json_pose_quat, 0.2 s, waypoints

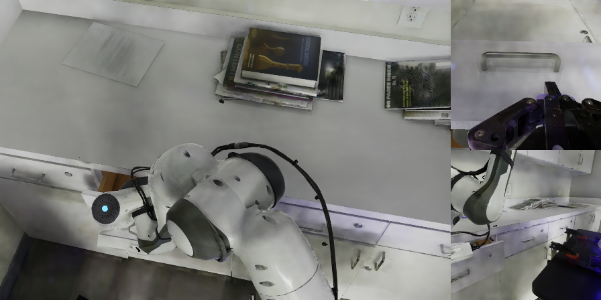R 504 386 -74, 38 -10 -92, 26 97 0, 0. Camera -140 191 1239, 54 -4 -84, -8 -100 0
{"arm": {"position": [0.504, 0.386, -0.074], "rotation": [0.200, 0.129, 0.971, -0.025], "gripper": 0.000}}

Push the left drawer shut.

{"arm": {"position": [0.557, 0.372, -0.073], "rotation": [0.240, 0.131, 0.961, -0.033]}}
